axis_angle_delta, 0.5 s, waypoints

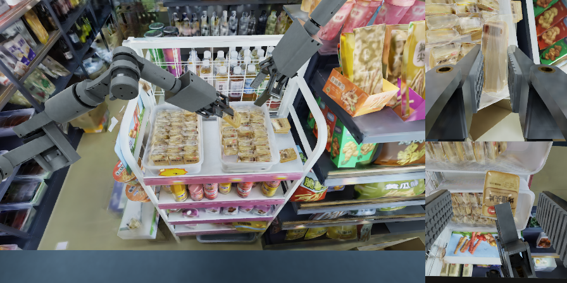R 526 -130 290, 0 45 -89, -100 -3 -1, 67. L 514 -46 228, 28 -65 -71, -14 -76 64, 17. Base. Head 0 52. Camera 56 -6 666, 62 0 -79, 0 -100 0

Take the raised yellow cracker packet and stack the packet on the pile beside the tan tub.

right position: -0.1 2.9 -1.5; rotation: 0.97 0.17 0.18 3.2; gripper: 6.9
left position: 0.1 0.1 0.7; rotation: -0.39 0.33 0.86 11.5; gripper: 1.4
base: 0.0 0.0 0.0
head: 0.0 -0.1
